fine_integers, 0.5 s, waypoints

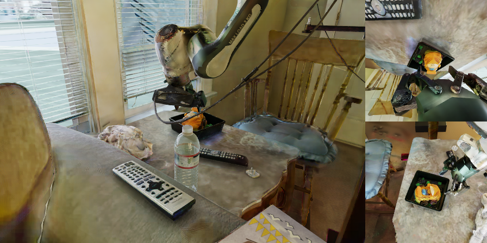R 690 25 111, 9 -52 -85, 98 19 -2, 88. Camera 222 786 449, 50 -77 -40, -83 -55 2
68971,2530,11104,16954,20761,-5040,8795

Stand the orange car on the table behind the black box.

70329,-2497,4755,17231,20352,-4999,8795
